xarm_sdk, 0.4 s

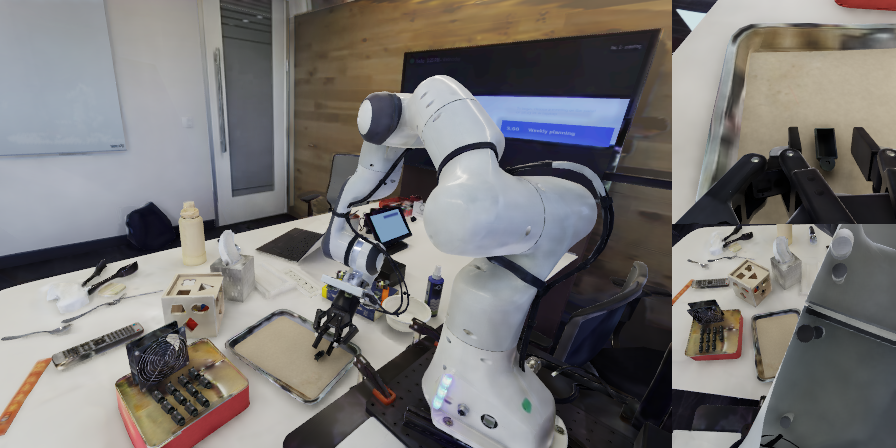R 382 -21 36, -15 78 -60, 98 18 -1, 42. Camera -131 487 664, 65 -68 -35, -70 -71 6
arm.set_servo_cartesian([381.7, -20.8, 35.5, -178.7, -52.9, 99.3])
arm.set_gripper_position(406)

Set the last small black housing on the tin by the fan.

arm.set_servo_cartesian([383.0, -17.7, 25.2, -180.4, -52.4, 101.1])
arm.set_gripper_position(405)
